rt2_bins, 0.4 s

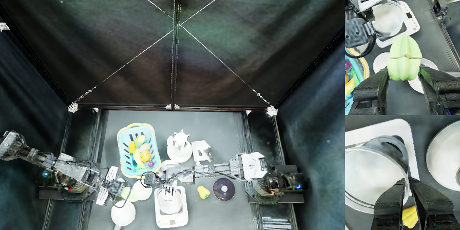R -42 3 80, -12 0 -99, 99 -9 -12, 4. L -81 195 218, -19 -63 -75, -96 29 0, 40. Camera -215 16 1249, 44 -1 -90, 1 -100 2

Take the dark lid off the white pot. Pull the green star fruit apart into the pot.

0 128 128 128 128 128 128 255 128 128 128 128 128 128 153
